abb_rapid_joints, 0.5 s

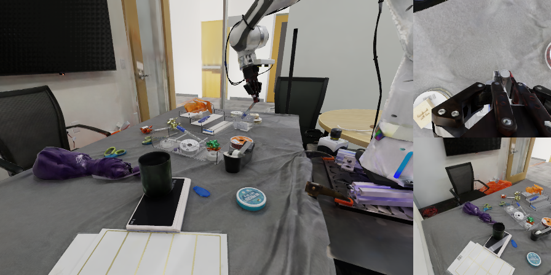R joints -25 30 -14 -100 2 109 -18, 435 -358 173, -33 15 -93, 40 92 0, 13. Camera 298 636 354, 36 -86 -37, -92 -38 -1
MoveAbsJ [-24.9,29.8,-14.4,-100.2,1.9,109.4,-17.8], vmax, fine, tool0;
g_MoveTo 12.9;

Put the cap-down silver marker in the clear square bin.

MoveAbsJ [-24.8,31.0,-14.4,-101.9,2.0,113.6,-18.0], vmax, fine, tool0;
g_MoveTo 0.4;
